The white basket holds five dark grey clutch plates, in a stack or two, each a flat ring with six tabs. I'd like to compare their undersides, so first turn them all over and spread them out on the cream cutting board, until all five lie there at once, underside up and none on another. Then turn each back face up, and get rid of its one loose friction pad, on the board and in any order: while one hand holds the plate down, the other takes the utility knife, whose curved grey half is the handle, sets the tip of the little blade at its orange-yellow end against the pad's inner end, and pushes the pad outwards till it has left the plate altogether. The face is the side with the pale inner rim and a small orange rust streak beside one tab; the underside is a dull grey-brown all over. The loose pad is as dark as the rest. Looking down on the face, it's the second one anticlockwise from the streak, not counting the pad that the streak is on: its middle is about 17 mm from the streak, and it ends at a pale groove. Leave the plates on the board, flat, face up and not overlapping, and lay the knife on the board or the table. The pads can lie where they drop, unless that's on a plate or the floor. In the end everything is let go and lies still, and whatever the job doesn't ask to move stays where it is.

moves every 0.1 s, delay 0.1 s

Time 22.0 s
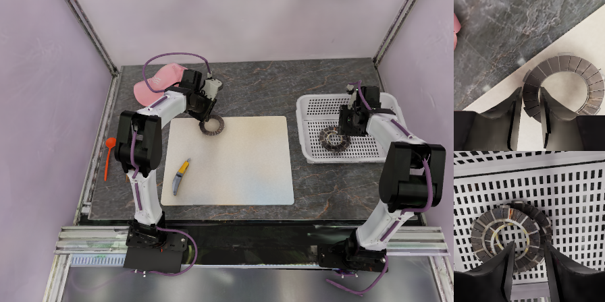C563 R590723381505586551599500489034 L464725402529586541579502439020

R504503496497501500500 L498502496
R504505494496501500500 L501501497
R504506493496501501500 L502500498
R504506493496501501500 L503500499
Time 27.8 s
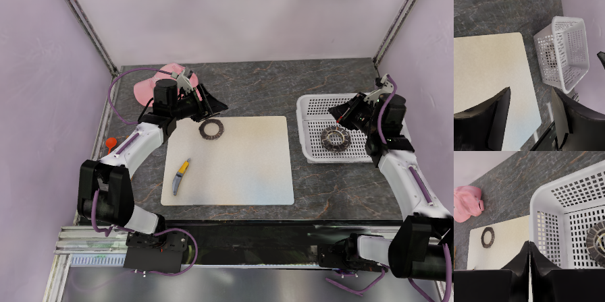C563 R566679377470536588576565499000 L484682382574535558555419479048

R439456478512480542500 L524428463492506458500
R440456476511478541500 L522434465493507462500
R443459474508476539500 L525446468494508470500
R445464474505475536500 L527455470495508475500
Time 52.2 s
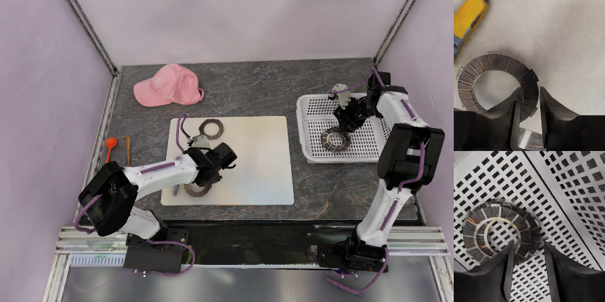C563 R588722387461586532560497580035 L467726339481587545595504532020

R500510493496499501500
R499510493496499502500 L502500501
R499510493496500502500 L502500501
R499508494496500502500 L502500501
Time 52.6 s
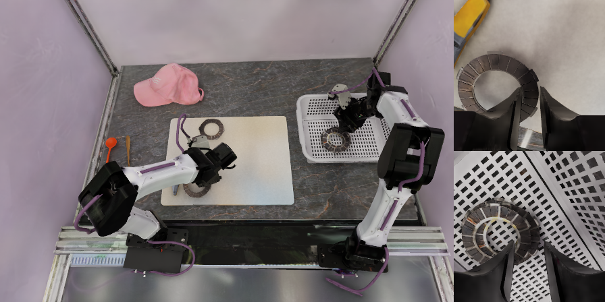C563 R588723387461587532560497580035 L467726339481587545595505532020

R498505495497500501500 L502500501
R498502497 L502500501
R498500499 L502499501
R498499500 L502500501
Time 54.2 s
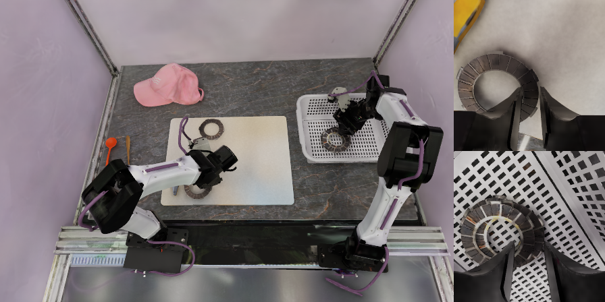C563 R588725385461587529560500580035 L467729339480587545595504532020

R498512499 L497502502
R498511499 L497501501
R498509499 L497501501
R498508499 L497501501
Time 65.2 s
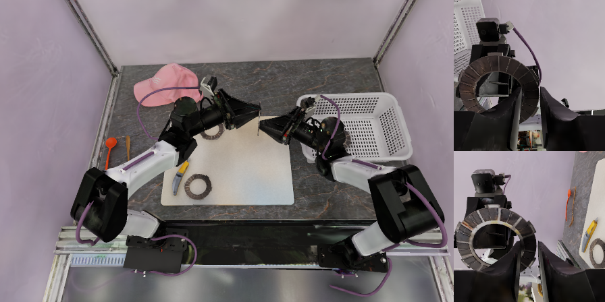C563 R513675364418497557501600508029 L510656362590497544501400491020

hold
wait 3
R507502500500500499500 L493502501499499501490
R513502499501501498500 L487503502
R522506500503502492500 L477513506497495506490
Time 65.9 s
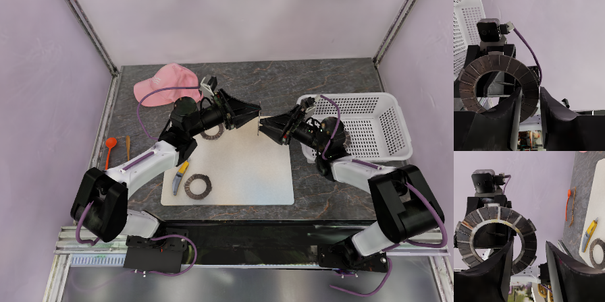C563 R514675364417497556502600508039 L510657362590497544501400491020

R529510499506503486500 L469522508496491510490
R538520499510504476495 L457541512492485519490
R541531498513504467495 L451560514488480526490
R544540497514503458500 L443578517485475535490
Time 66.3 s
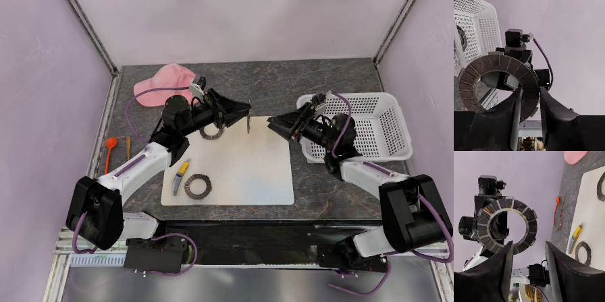C563 R522675365421502561514598515036 L502660366585506553511401493020

R545545496515502453500 L438590517482473541490
R547542495516498449500 L434593513481474547490
R549535496518495447500 L430590509481476550490
R550524500518493449500 L432574508483481548490
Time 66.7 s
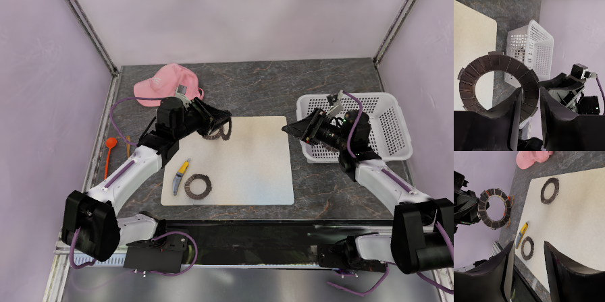C563 R536685364429527566557576530035 L483684371556546569549415517020

R550518500517492452500 L435557511486484545490
R549513501515490454500 L440549512486488543490
R548511501514489456500 L442548510485490543490
R547508502513487457500 L445545510484493542490
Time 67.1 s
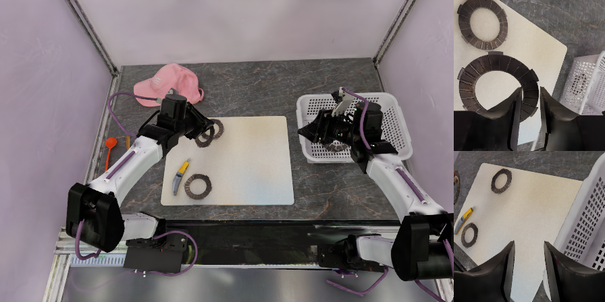C563 R549688366440544567580539545035 L468697376523571567575443534020

R547507502511485457500 L446542510483494541490
R547506502509483458500 L452538516485496537490
R546508503507481458500 L457535519486496533490
R545510504504480461500 L465536519488497527490
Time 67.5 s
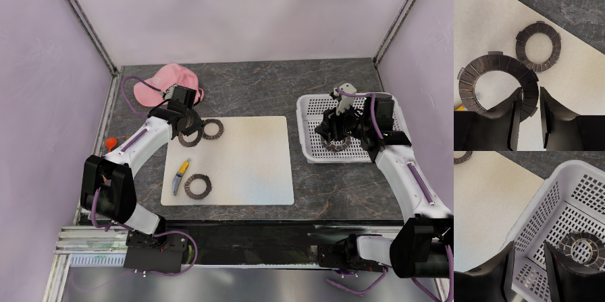C563 R560687367450555567582505558035 L459707382498581558587473541020

R543509505502481464500 L471537517489497522490
R540509507500483470500 L478536513491498516490
R536510509499486475500 L484533511493498511490
R529521508495489483500 L485530502493498508490
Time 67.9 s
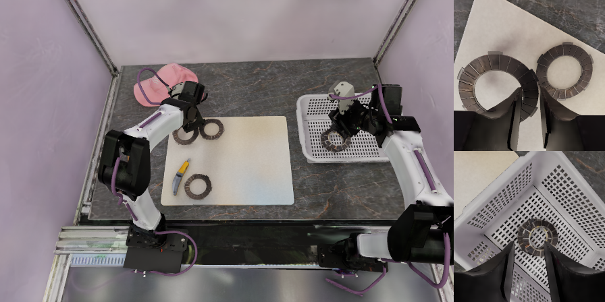C563 R572688371460568562566474571035 L454719388481585549590496543019

R523529508491493488500 L486527496494498507490
R516543505486496494500 L487517495496498505490
R511551503483498498500 L488511495497497504490
R508558499481499501500 L488509495497497504490
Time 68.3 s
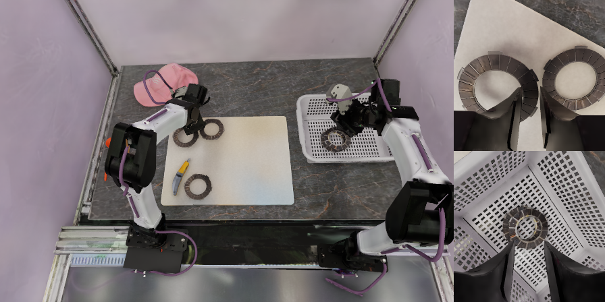C563 R577699374463577552559477577035 L453724388479586547591499542019

R507560497480500502500 L488509494497497504490
R506554497483500502500 L488509494497497504490
R505547498485500502500 L488509494497497503490
R504535499488500502500 L490509494497498503490
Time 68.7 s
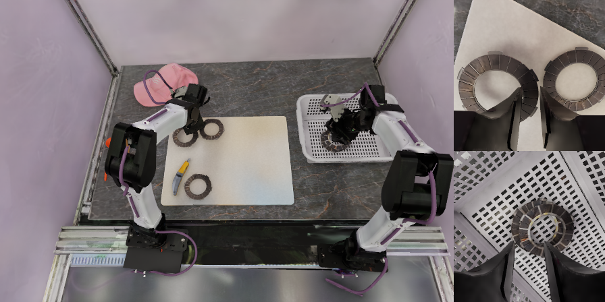C563 R577718373461585536559493580035 L452724388478586546590500543019

R504527500491501502500 L492508494497498502490
R504515500494501501500 L495507493497499502490
R504508499496501501500 L498505495
R504503500 L499503496
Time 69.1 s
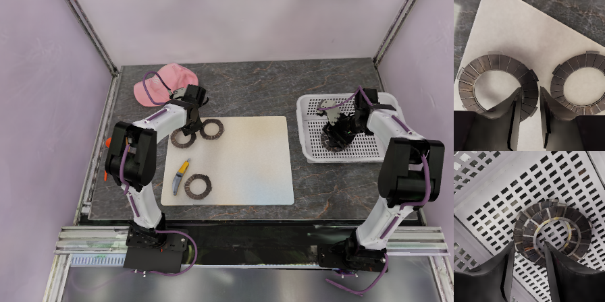C563 R577725373461587530559499581035 L450725388475586545590503545019

R504501500 L500501497
R504502499 L500501497
R504503499 L500500498
R503503497
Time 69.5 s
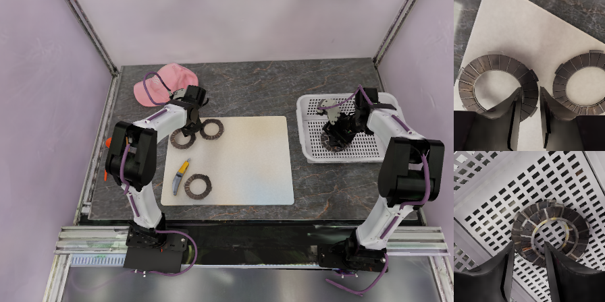C563 R578724374461587531560498580035 L450726387475586544589503545019

R501503496
R499501497
R499500498
hold
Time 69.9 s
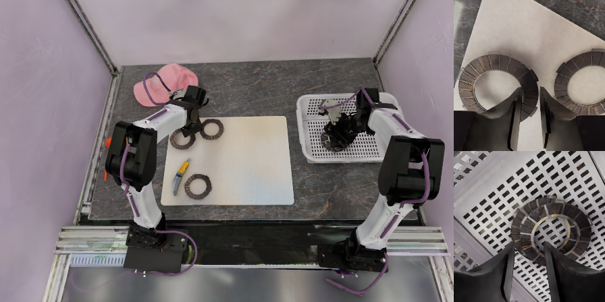C563 R579725373461587529560500580035 L450726387475587543589504544019

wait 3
R498502501 L500503500501499500490
R497505501 L500507500501497500490
R497507501 L500511499500497500490
R497509501 L500514501
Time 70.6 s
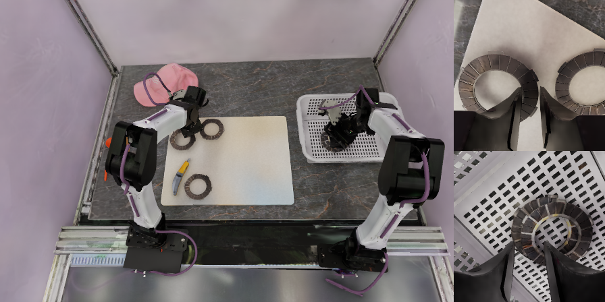C563 R579725373461588528560501580035 L450727386474587543589504546019

R497510502 L501512502
R497510502 L501510503
R496510501 L502505504503499500490
R497510499 L502504505503499500490
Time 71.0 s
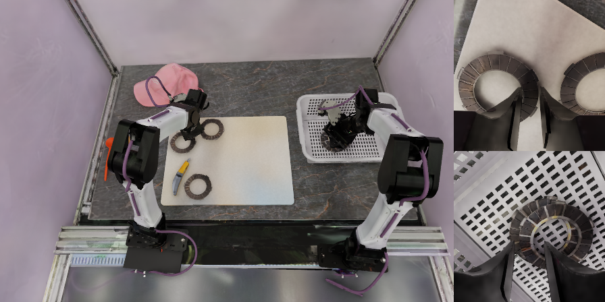C563 R579727373461588528560501580035 L449730385473587541588505547019

R497510498 L502503505503499500490
R497511497 L502502504
R496510496 L502502503
R496510496 L502501503
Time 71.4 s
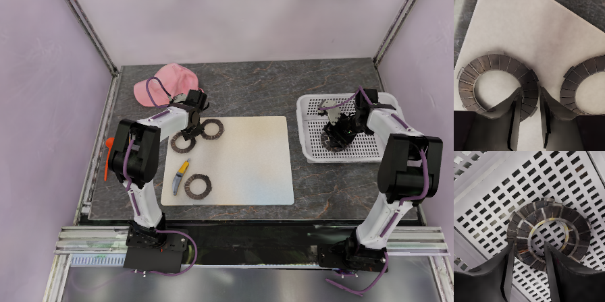C563 R579727374461587529560500580035 L449731386473587541588505548019

R496509496 L502501503
R496509495 L502501503
R497507496 L501500502
R498504498
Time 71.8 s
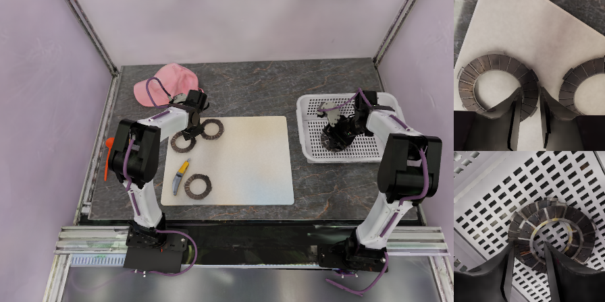C563 R579729373461587529560500580035 L449731386473586542588504548019

R499501501
hold
hold
hold
